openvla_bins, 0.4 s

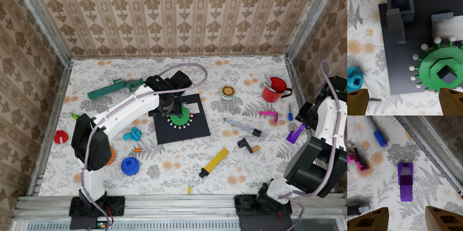R 494 28 907, 19 30 93, 77 55 -33, 34. L -34 -19 941, -4 18 98, 100 -6 5, 67. Camera 965, -2 -50 -87

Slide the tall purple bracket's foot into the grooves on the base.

127 127 128 128 128 128 95 82 131 123 123 139 147 185
